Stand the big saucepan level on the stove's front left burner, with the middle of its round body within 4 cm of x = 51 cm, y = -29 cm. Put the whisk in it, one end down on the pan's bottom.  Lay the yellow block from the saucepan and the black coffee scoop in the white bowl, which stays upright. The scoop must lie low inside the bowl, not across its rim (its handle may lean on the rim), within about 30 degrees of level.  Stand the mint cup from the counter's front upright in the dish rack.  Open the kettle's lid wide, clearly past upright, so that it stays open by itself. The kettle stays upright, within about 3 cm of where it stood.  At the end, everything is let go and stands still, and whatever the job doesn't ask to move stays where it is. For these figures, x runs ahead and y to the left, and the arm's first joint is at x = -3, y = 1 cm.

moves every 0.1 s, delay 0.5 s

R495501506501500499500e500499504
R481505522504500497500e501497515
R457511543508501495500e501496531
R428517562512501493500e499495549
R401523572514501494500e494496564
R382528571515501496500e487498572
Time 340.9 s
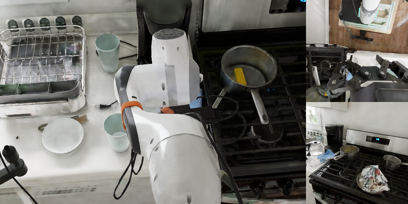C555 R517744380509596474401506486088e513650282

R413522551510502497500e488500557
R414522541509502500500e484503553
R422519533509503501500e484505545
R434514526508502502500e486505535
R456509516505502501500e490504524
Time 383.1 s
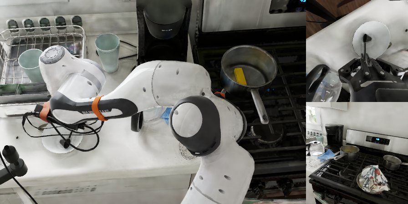C555 R433786422500600501406500533018e530683361

R502497502
R502498500
R502498499
R502481499498499502500
R501462499495499504500
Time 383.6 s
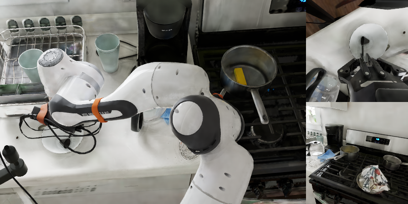C555 R431787422499600501406498534019e530685362

R502440498494499504500
R505426497493498503500
R507419496493498502526
R507417496494498501526
R508441496495498499523
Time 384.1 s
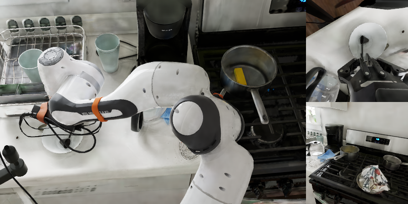C555 R430784423497600501406497534019e531685361

R508465496497498498514
R509486496498497498500
R508496496498497498500
R508498496498498498500
R508498496498498498500
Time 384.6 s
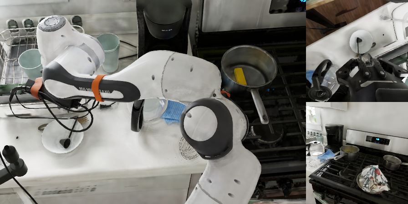C555 R429757423491599494407493535040e533681358

R507497498
R507497500
R505497501
R504498501
hold
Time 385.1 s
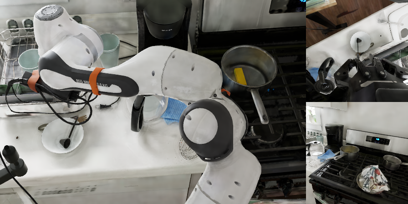C555 R430754422492599493406494534045e533679357

hold
hold
R499502500
R499502499
R498502499
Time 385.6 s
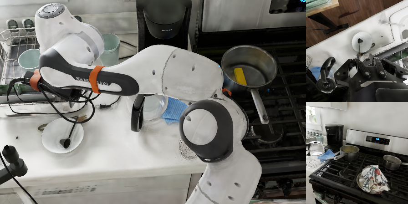C555 R431753422493599492406496533045e533678356

R498501499
R498501499
R498501499
R498501499
R498501499
R498501500
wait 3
R506500508500501501500e504502501
R530501527501505501500e514504498
R568502554503510501500e529506494
R616503581505516501500e546508488
R600502567505513501500e541508489
R630503571506516501500e550510483
R660504568507519500500e556513476
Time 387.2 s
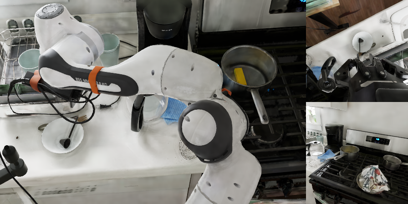C555 R433754423494600492406497534045e535678355

R625504551506515500500e543511482
R658505545506517500500e551514473
R605505527505511500500e535513482
R643506522506515498500e541514473
R599505514504511499500e530512481
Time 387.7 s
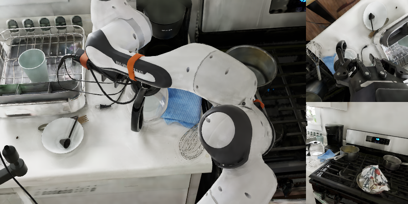C555 R470755446494600498414496550045e546679351

R640506505505515497500e536513471
R663507491505517497500e540514462
R629507490504513497500e532513469
R630508479504513498500e533514466
R609508476503512498500e527514470
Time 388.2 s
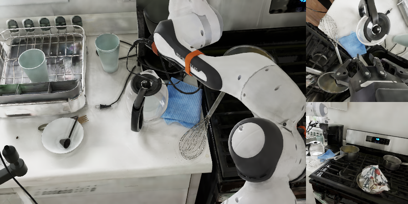C555 R524756459497600505425495566045e561681341

R585507480503509498500e520512477
R551506489502506499500e514510486
R522505498502502500500
R505505504
R499504506
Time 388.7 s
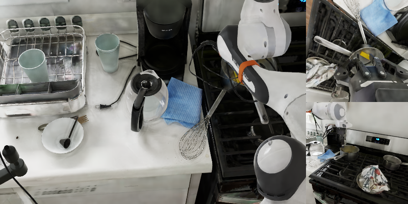C555 R576757454504600508439495579045e572683329

R500504505
R501504505
R501504504
R500504503
R500502502
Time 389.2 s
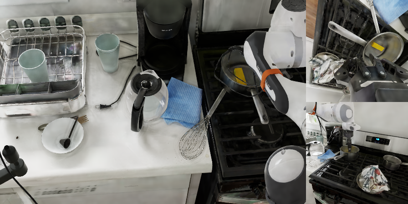C555 R593758449505599509445495583045e576685324

hold
hold
hold
hold
hold
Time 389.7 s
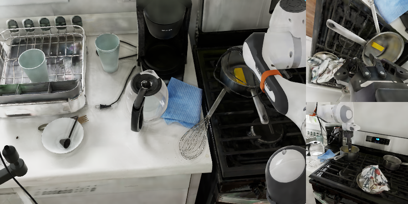C555 R593759450506599510443495582045e576686324

hold
R501500498
R501500498
R501500498
R501500498
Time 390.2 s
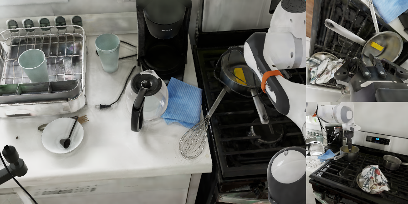C555 R593759451505599511444494583045e577687324

R501500498
R501500498
R501500498
R501500498
R500500498
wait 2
R501503500497500500500
R501505502496500501500
R502507505494500502500
R501508509494500504500
R500509512493499505500
R498510513493498507500
R497509512495498507500
R496511511497498506500
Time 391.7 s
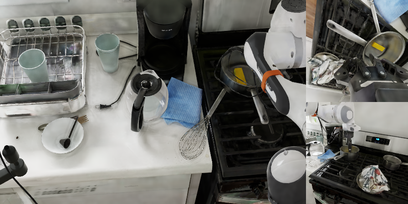C555 R594760449505600507445497583045e576687326

R496513508499497505500
R496515506500497505500
R496516505500497505500
R496516506500497504500
R496516507500497504500
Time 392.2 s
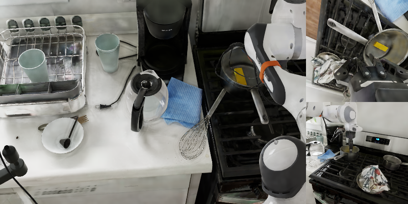C555 R596761451504600500447502585045e575690332

R496517508501497504500
R496515508501497503500
R496516509501497503500
R496516509502497503500
R496517510502497502500
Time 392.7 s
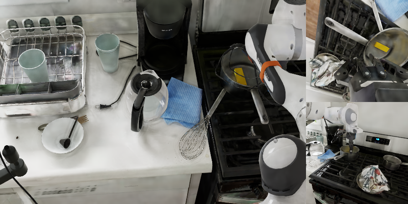C555 R596764451503600499447503585045e575691333

R496518510502497502500
R496517509502497502500
R496514509502497502500
R496512509502497501500
R497510509502496501500
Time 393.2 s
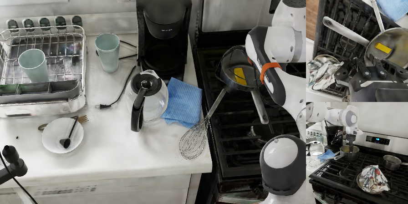C555 R596767451502600498447503585045e576693334

R497509508502496501500
R496509508502497501500
R497509507501497501500
R498507505
R499503503
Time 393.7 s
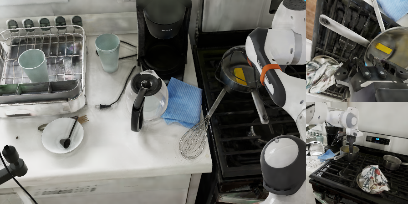C555 R596769451501600498447502585045e576694334

hold
R502497501
R502497500
R501497500
hold
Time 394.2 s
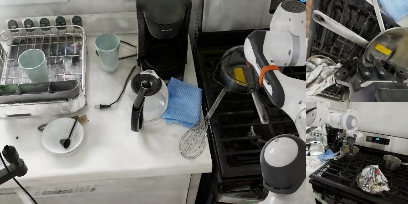C555 R594772453500600499445501583045e576695335

hold
hold
hold
hold
hold
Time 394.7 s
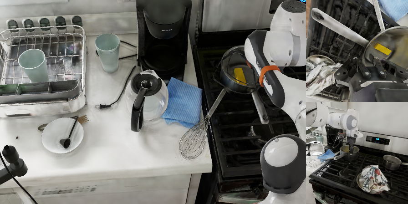C555 R595772453500600500444500583045e576695335

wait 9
R500500500500500500460
R500500500500500500460
R500500500500500500460
R500500500500500500468
R500500500500500500479
R500500500500500500489
hold
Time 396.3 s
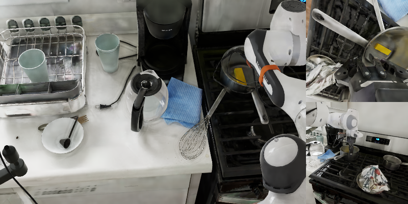C555 R595771453500600499444501583032e576695335

hold
hold
hold
hold
hold
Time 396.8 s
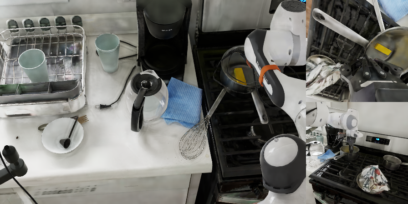C555 R595771453500600499444501583004e576694335

hold
R500486500
R500473500
R500459500
R500447500
R502454500
R502465502
R501476503
R501484502
R502487502
R502488502
R502490501
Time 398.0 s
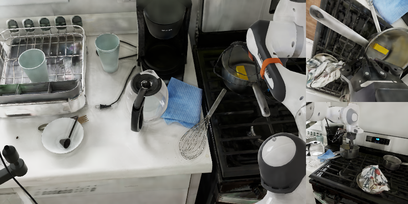C555 R594762452500600498445501583004e575692335

R501493501
R500497500
hold
R499502500
R500503500
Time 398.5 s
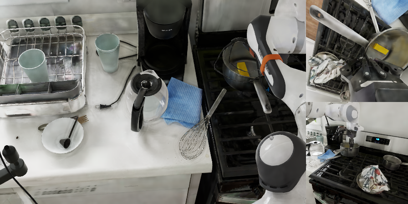C555 R595758453500600499444501583004e574691336

R500503500
R505503486500501501496
R509503471
R509503471
R512502462501502500496
R512500457
R511500454
R511499450502501498496
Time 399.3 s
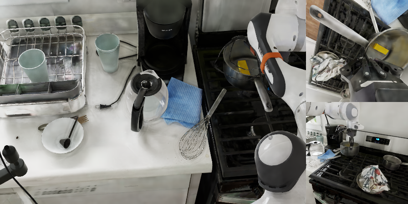C555 R595757452500600499444501583004e574690333

R511500449502501498496
R511500450502501498496
R510499450503501498496
R510498451503501498496
R510497452503501497496
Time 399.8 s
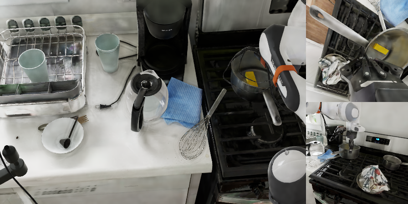C555 R601758437498600498446501584004e578687321

R510503454503501497496
R510508457503501497496
R506507470503500497496
R503514484504499497496
R501520496504499497496
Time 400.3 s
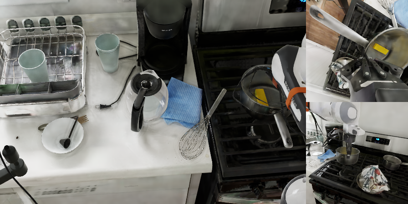C555 R606759420497600497448501586004e580683306

R500518504504499496496
R501515506504499496496
R502509508504499496496
R502507507504500497496
R502507506503500497496
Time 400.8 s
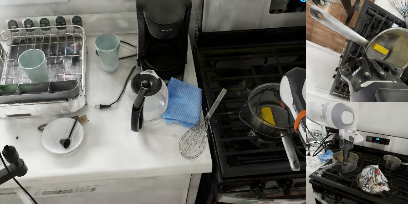C555 R609765406497600496450502587004e579682294

R502507505503500497496
R501507505503500497496
R501507505503500497496
R501506505502500497496
R500506505502500497496
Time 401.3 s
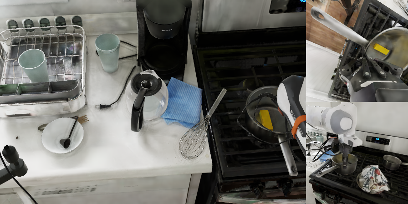C555 R609769406497600497449501586004e580682293

R500505505502500497496
R500505505502500497496
R500504504502500497532
R499503503502501498532
R499502502501501499531
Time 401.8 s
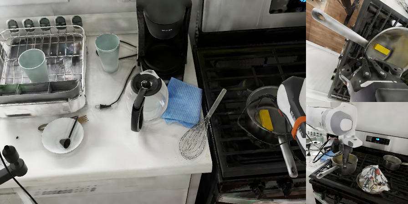C555 R609770406497600498449501586004e580682293

R499501500500501500521
R499501498500500501511
hold
hold
hold
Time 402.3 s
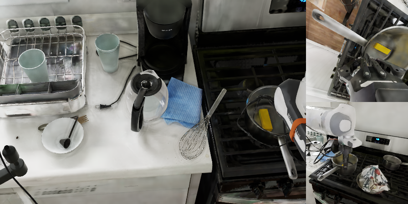C555 R610771408500600500449501586025e580682293

hold
hold
hold
hold
hold
R500484500
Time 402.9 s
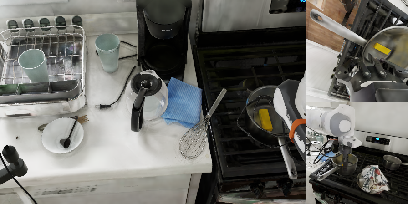C555 R609771407500600500449500586036e580682293

R500471500
R500453499499500500504
R501440498
R497453504499492500500
R493470510498484500500
R489488515497477500500
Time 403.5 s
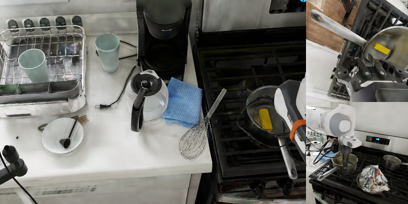C555 R609769408500600501449500586036e580682292

R486497519497475500500
R486499522497473500500
R488500524497473500500
R490501524498473500500
R491502525498472500500
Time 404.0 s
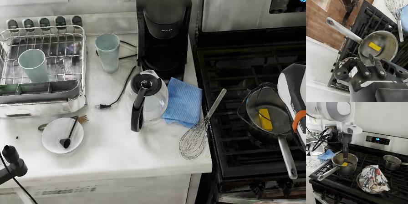C555 R607755410500600502440498580040e578681292

R491503525498472500500
R491503525498472500500
R492505525498473501500
R493506524498473501500
R497505518499480501500
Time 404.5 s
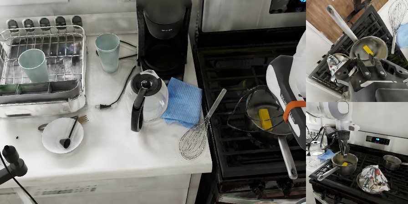C555 R600754417501600501417500556040e579681298

R499509514499481500500
R501511511499481500500
R502512509498483500500
R502513508498485500510
R503512507498487500510
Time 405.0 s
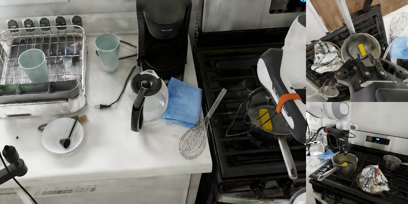C555 R595755424500600501404500529040e581684304

R504512506498488500508
R504512505498488500500
R504512505499488500500
R504510504499491500500
R503508504499494500500
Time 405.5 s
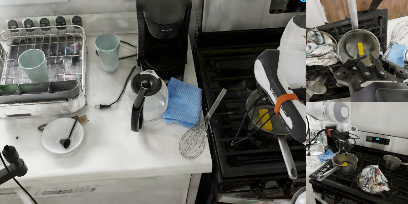C555 R593759426500600501400500508050e583687306

R503506504499496500500
R502505504499497500500
R503504504
R503503504
R503502504
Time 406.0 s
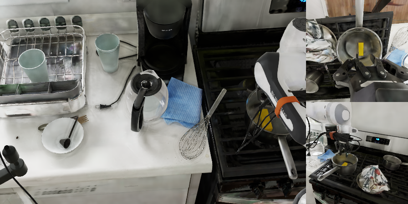C555 R594762427500600501400500497050e584689306

R503500503
R502499502
hold
hold
hold
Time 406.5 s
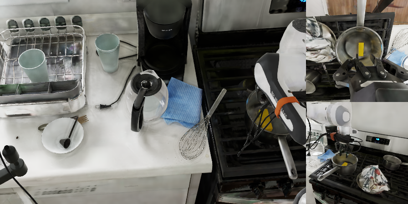C555 R594763427499600500400499494050e584690307

R500500498
R499500498
R499500498
hold
hold
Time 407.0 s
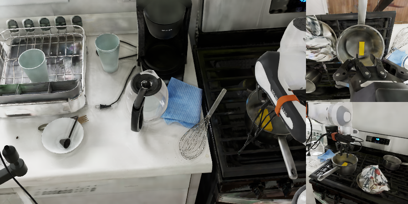C555 R594763428500600500400500494050e584691308

R499513498
R499526498
R499537498
R498541501
R496535504
R494530505
R494525506503500501500
R494521507503501500500
R494518507503501500500
R493515507503501500500
R493513507503502501500
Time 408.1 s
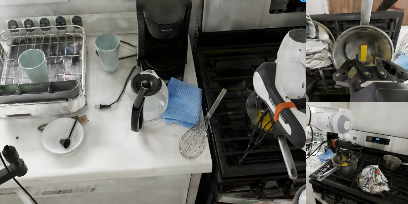C555 R596775425500600497400500493050e585693309

R493513507504502501500
R493513507504502501500
R493514507504502501500
R492511507503502501500
R492508507503502501500
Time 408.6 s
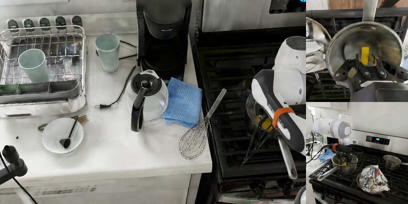C555 R596781425501600496400500492050e587695309

R492505507503502500500
R493504507503502500500
R493504507503502500500
R493504507503503500500
R493504506503502501500
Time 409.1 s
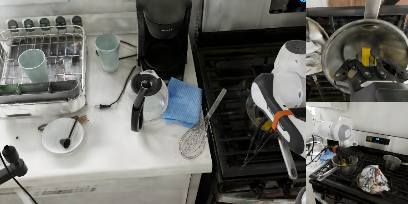C555 R596784425500600497400500492050e587697309

R495503504
R498502502
hold
hold
R501499499
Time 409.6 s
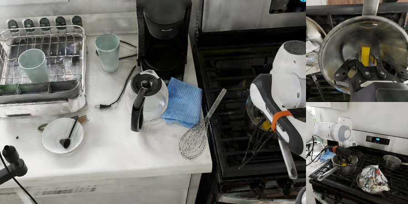C555 R595785427501600498400500493050e587697309

R501498498
R501498498
R501498498
R501498499
R500498499
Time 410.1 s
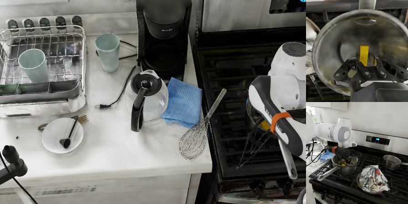C555 R594785427500600500400500494050e588698309

hold
hold
hold
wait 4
R500500499500500500460
R500500499500500499460
